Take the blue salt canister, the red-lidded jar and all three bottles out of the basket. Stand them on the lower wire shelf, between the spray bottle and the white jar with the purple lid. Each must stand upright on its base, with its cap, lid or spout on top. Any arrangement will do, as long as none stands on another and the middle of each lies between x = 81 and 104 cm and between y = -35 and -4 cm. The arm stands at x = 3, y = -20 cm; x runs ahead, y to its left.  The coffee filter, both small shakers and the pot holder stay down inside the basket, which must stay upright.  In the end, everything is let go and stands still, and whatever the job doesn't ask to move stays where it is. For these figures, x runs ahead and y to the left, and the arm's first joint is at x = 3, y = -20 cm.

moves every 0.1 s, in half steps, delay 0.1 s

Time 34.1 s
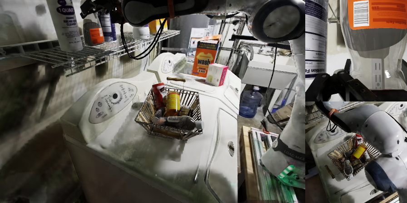C532 R428512433421547540455501411067e585505369

R495522493
R495522493
R495522493
R498512496499500497490
R500502500500500500490
R500502500500500500517
R500502500500500500517
R501502498500500500517
R500496500500500500511
R502484501
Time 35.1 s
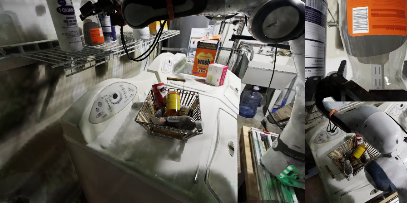C532 R427514432422548539455501410083e584505369

R503478502
R505478503
R505480503
R505488503
R503494502
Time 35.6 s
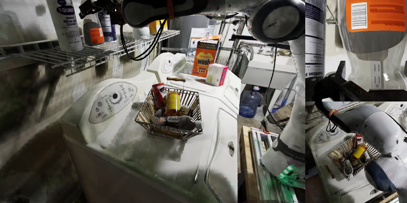C532 R427512432421547539456501410084e585505369

hold
R502504501
R522490490
R544474479
R570468467505498491500
R590470455512496484500
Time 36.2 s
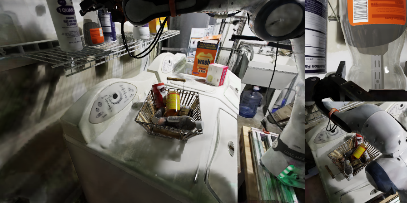C532 R429509432421546540456501410084e587502369

R589482454514494480500
R598502450520492473500
R604516452524490466500
R587524460520492470500
R591530458522490466500
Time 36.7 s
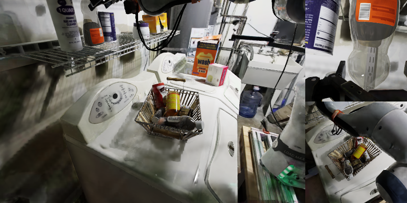C532 R442504425424551541461515409084e598491363

R594534457525488464500
R578530464521490471500
R585532461522488469500
R590538460524486466500
R577534466520488470500
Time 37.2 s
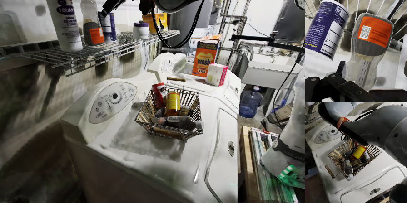C532 R454507419431558543472534410084e609484359

R580538461521486468500
R586540459523484465500
R571536465520486470500
R576540461521484468500
R581544459522480466500
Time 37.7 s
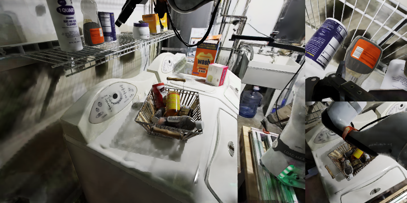C532 R466513414439566545487548413084e618481356

R567538465519484472500
R572542463520482470500
R578546462522480466500
R566538466519484472500
R569542464520482470500
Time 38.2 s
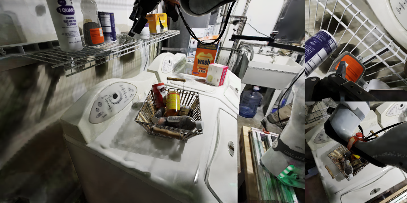C532 R477521409448572546507558419084e626478354

R574546464519480467500
R561538471518482473500
R566544469517480471500
R571548469519478467500
R560540472516482472500
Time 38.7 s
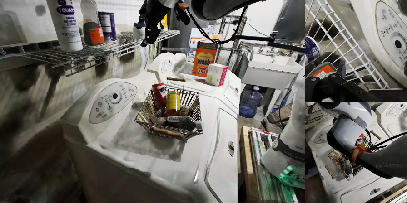C532 R487529405456577547528561426084e632477352

R564544470517480471500
R568548470516476468500
R556538475515480474500
R561544475514478471500
R563548474516476468500
